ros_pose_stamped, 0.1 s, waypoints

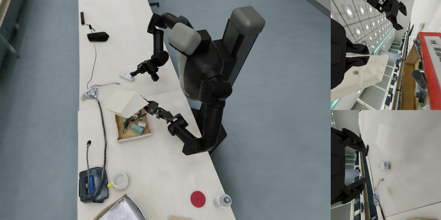R 364 -399 137, 54 -57 -62, 73 68 0, 92. L 400 -37 238, 74 -64 19, 67 71 -22, 3. Camera 379 680 1208, -13 -51 -85, -97 26 0
right_pose: {position: {x: 0.3639, y: -0.3986, z: 0.1365}, orientation: {x: 0.357, y: 0.825, z: -0.175, w: 0.402}}
right_gripper: {position: 0.0922}
left_pose: {position: {x: 0.3997, y: -0.0371, z: 0.2376}, orientation: {x: 0.154, y: 0.619, z: -0.348, w: 0.687}}
left_gripper: {position: 0.0030}

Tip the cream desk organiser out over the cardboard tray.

right_pose: {position: {x: 0.3634, y: -0.3988, z: 0.1366}, orientation: {x: 0.354, y: 0.825, z: -0.175, w: 0.404}}
right_gripper: {position: 0.0924}
left_pose: {position: {x: 0.3994, y: -0.0374, z: 0.2406}, orientation: {x: 0.142, y: 0.626, z: -0.356, w: 0.679}}
left_gripper: {position: 0.0000}
